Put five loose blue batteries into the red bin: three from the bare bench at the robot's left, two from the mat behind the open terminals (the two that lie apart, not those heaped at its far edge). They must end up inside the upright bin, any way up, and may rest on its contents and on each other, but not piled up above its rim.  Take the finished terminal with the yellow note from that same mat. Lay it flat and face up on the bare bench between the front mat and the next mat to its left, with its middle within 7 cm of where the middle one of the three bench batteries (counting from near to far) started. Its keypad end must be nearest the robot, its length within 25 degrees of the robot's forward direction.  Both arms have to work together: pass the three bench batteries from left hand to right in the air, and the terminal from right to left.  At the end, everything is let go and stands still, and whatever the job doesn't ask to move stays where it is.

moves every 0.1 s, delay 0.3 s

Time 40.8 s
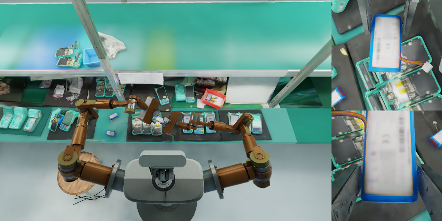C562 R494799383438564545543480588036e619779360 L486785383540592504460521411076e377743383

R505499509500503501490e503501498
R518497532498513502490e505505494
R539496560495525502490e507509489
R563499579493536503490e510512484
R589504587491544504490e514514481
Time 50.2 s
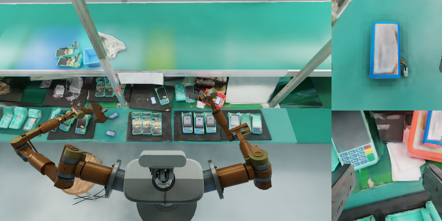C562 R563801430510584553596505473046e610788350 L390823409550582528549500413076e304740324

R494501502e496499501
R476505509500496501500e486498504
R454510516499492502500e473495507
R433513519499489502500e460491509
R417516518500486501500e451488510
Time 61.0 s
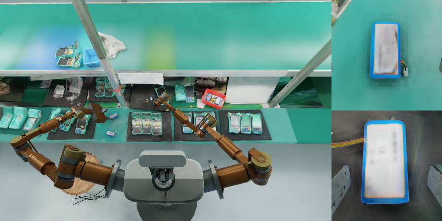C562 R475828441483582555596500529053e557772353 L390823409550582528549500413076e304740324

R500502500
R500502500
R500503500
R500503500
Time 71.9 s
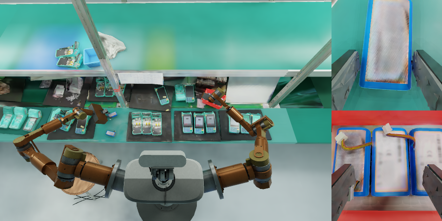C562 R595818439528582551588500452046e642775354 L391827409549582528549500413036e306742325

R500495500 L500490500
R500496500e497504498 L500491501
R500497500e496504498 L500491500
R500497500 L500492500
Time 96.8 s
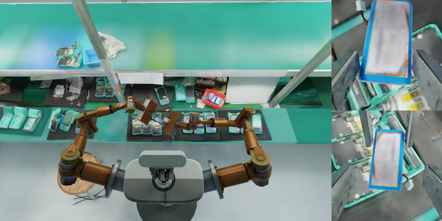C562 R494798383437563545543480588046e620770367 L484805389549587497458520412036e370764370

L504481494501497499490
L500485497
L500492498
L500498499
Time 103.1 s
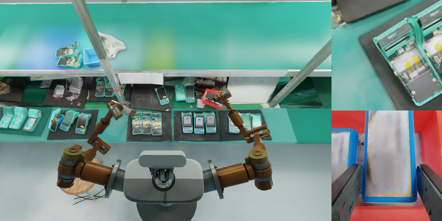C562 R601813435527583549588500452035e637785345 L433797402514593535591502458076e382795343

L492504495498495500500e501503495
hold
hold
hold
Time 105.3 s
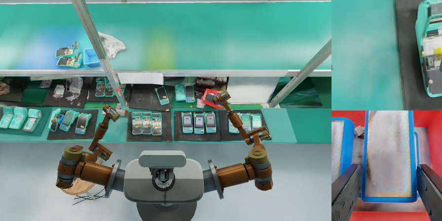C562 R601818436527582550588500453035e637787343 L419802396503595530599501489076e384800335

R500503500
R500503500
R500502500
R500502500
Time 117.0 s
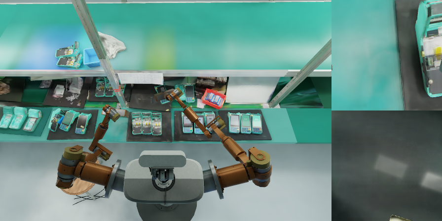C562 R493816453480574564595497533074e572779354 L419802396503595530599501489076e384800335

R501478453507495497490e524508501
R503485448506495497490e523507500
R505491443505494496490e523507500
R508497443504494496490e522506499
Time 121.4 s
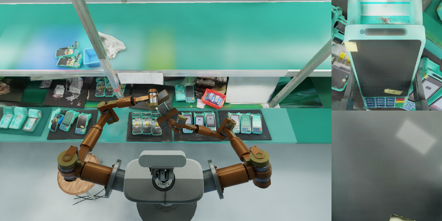C562 R497801403475563573585478548074e594786353 L491787408510596525584478549079e407749381

L500504499
L501505499
L501506499499499500500
L501505499
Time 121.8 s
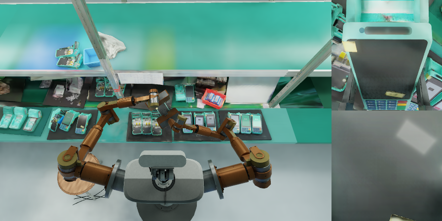C562 R497801403475563573585478548074e594786353 L491789407509597524584480550084e407749381

L501504499
L501502500
hold
hold
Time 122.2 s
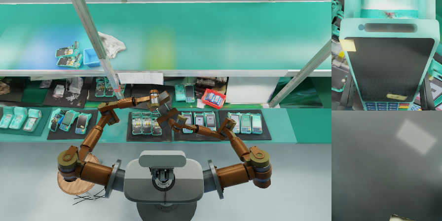C562 R497801403475563573585478548074e594786353 L492791407509597523584480550084e407750380

hold
L500506501
L501511502
L501510502
L500505501
L500505501500501501500
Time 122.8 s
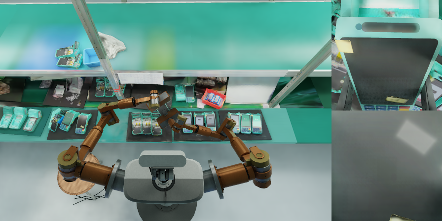C562 R497801403475563573585478548074e594786353 L492793407509597523584480551084e407751380

L501506502
L501506501
L500505501
L500505501
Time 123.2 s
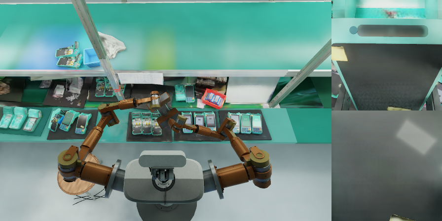C562 R497801403475563573585478548074e594786353 L492796408508597523584481550084e407752380

L501505501
L500503501
hold
hold
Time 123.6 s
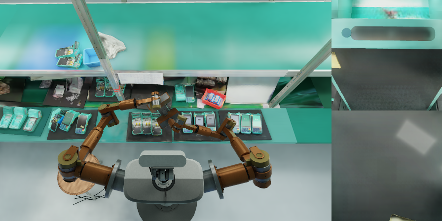C562 R497801403475563573585478548074e594786353 L492798408508597523584481550084e407753379

hold
L500500500500500500480
L500500500500500500480
L500500500500500500490
L500500500500500500490
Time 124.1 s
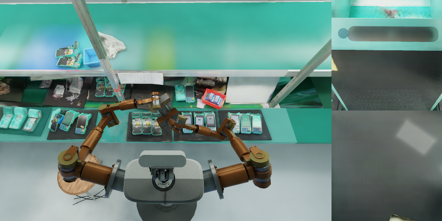C562 R497801403475563573585478548074e594786353 L493798408508597523584481550080e407753379

L500500500500500500490
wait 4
R500500500500500500514
R500500500500500500511
hold
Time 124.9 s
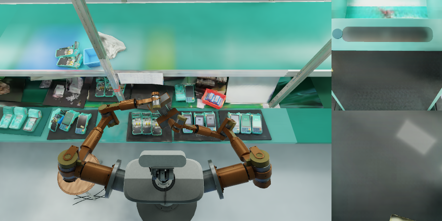C562 R497801402475563573585478548074e594786353 L493798408509597523585481550075e407753379

hold
hold
hold
R502497496
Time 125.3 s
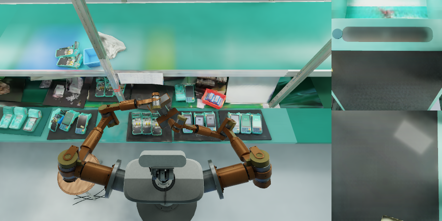C562 R497801403475563574585478548084e594786353 L492800408507597523585482550075e407754379

R504493491
R504491490
R503492491e496508490
R503493491e495509488
R503493489
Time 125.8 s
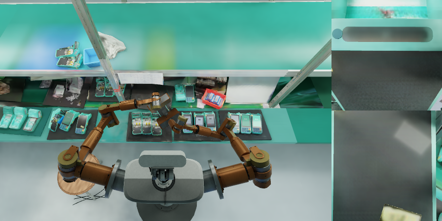C562 R498799400474562574585479548084e594787353 L492800408507597523585482550075e407754379

R503492489
R503492491
R502496496
Re498504495
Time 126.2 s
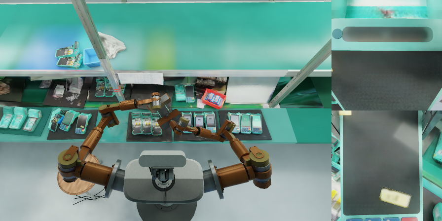C562 R499795397474562574585479547084e593788351 L492800408507597523585482550075e407754379

Re498504495
hold
hold
hold
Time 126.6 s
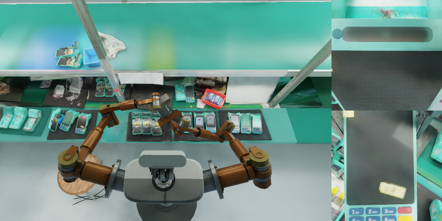C562 R500794395475562574585479547084e592789350 L492800408507597523585482550075e407754379

L489502498499502501490
L478503497498504501490
L470503497498504501490
L466504496498505501490
L464504496498506502490
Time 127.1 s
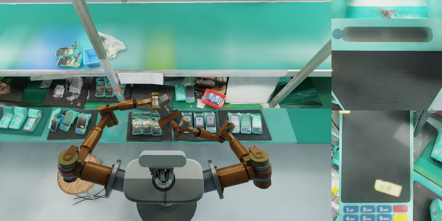C562 R500794395475562574586479547084e592789350 L490800408508597522586483548075e405754379

L479503498499503501490
L479503497498503501490
L470503496498506501490
L463504497498506501490
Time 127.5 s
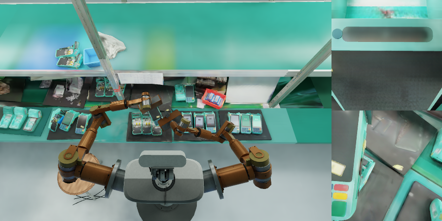C562 R500794395475562574585479547084e592789350 L476801406507598518590486542075e392756378

L479503497499503501490
L479503497499503501490
L471504496498505501490
L464504496497505502490
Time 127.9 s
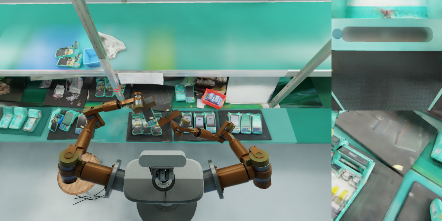C562 R500794395475562574585479547084e592789350 L465802405507599516593488535075e381757377

L479502498498503501490
L480503498499503501490
L471504495498505501490
L464504495498505501490
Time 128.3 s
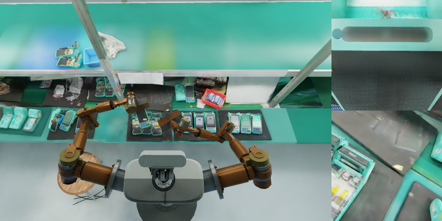C562 R500794395475562574585479547084e592789350 L454804404506599512595491529075e371757375

L479502498499503501490
L478503498499503501490
L471503496498506501490
L463504495497506502490
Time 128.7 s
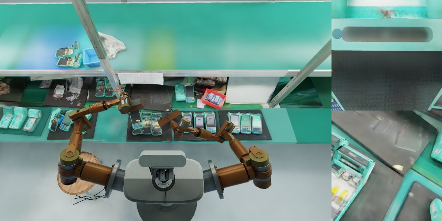C562 R500794395475562574585479547084e592789350 L442805402505599510597493523075e361757372

L479503497498503501490
L479503497499503501490
L471504496498505501490
L465504496498505502490
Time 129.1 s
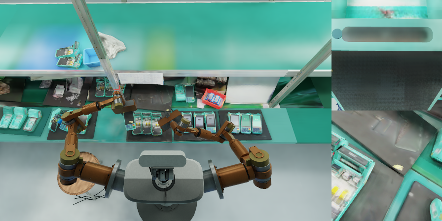C562 R500794395475562574585479547084e592789350 L431806401504600506599495516075e352756368

L479502497499503501490
L479503497499503501490
L471505496498505501490
L465506495497505501490
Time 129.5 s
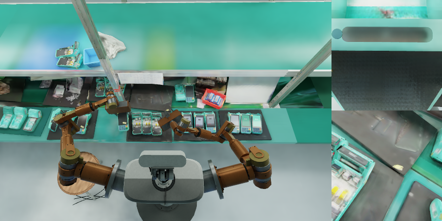C562 R500794395475562574585479547084e592789350 L420807400503600504600497509075e343754364

L479504497498503501490
L480507498499503501490
L473512498499505501490
L467515497498505502490
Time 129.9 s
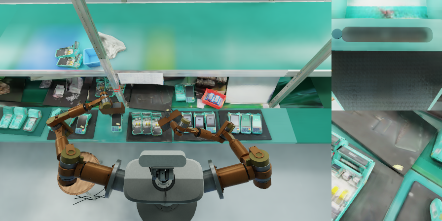C562 R500794395475562574585479547084e592789350 L409809399502600501600498502075e335752359

L476521500498503501490
L486524502
L491522502
L493518501500501500490
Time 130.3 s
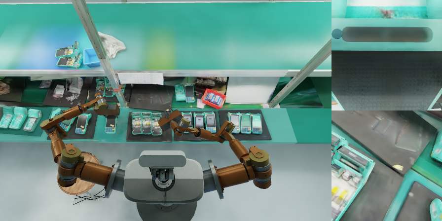C562 R500794395475562574585479547084e592789350 L398814398500600499600499496075e329751353

L495513500
L496511501
L498510502
L499508501
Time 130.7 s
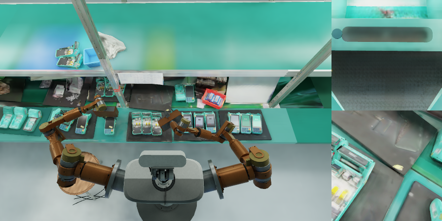C562 R500794395475562574585479547084e592789350 L394823399500600498600500495075e327753350

L499506501
L499506501
L499506501
L500506501
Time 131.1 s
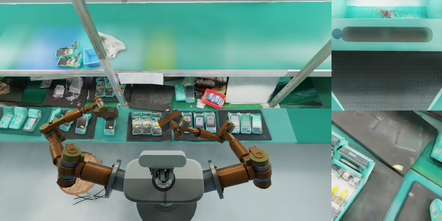C562 R500794395475562574585479547084e592789350 L394826400500600498600500495075e327754349

L500505500
L499503500
hold
hold
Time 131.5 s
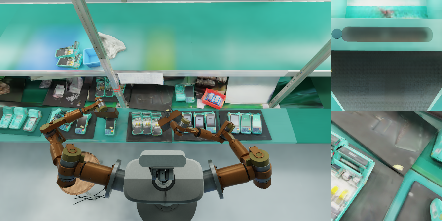C562 R500794395475562574585479547084e592789350 L393828400500600498600500495075e327755349

hold
hold
L500500500500500500514
L500500500500500500510
hold
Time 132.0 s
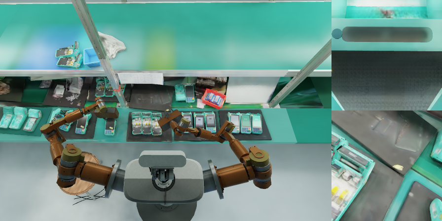C562 R500794395475562574585479547084e592789350 L393829400500600498600500495075e327755349

hold
hold
hold
L500492500
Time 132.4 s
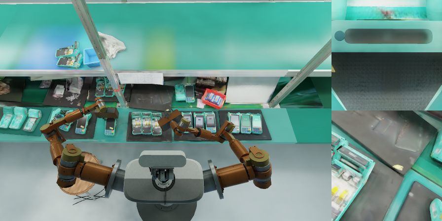C562 R500794395475562574585479547084e592789350 L393829400500600498600500495085e327755349

L500485500
L501474500
L500467500
L500472501
L500479501
L500489501
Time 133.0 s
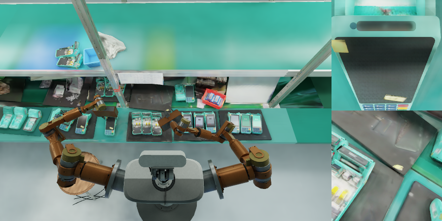C562 R500794395475562574585479547084e592789350 L393821400500600498600500494085e327753350

L500497500
hold
hold
hold
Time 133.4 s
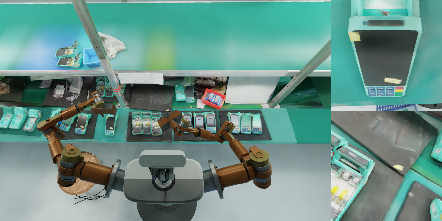C562 R500794395475562574585479547084e592789350 L394814401501600499600499494085e326750352

hold
hold
hold
hold
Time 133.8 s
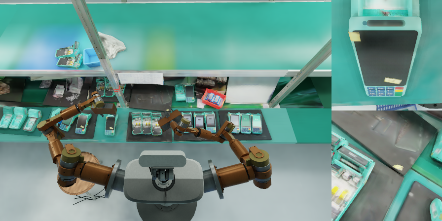C562 R500794395475562574585479547084e592789350 L393814401501600499600499494085e326750352

hold
hold
hold
hold
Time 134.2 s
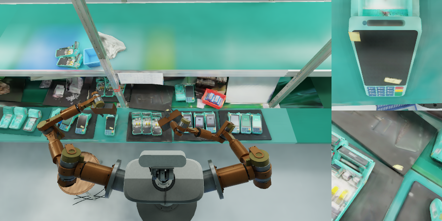C562 R500794395475562574585479547084e592789350 L393814401501600499600499494085e326750352

hold
hold
hold
hold
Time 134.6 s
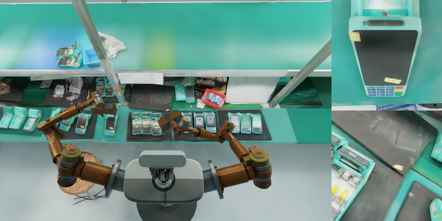C562 R500794395475562574585479547084e592789350 L393814401501600499600499494085e326750352

done
